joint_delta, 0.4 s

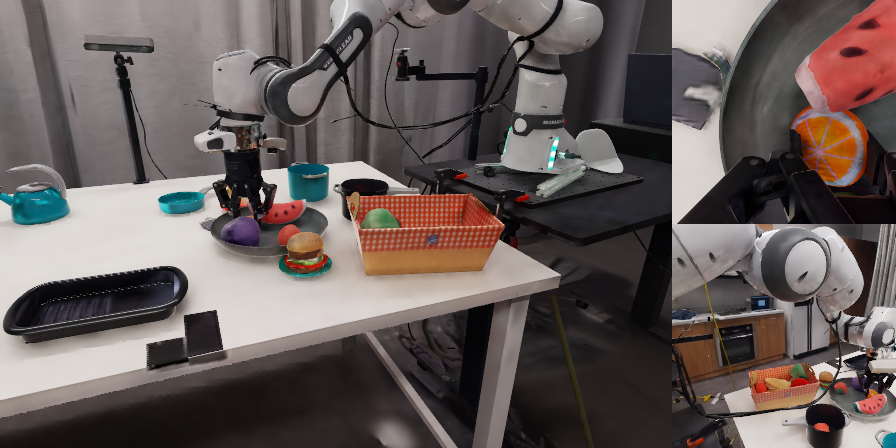R joints -15 64 11 -67 -12 130 -48, 745 -98 32, 0 0 -100, -72 69 0, 44. Camera 990 777 392, -43 -82 -38, -88 47 0

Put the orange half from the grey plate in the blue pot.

R467369511383510486487459
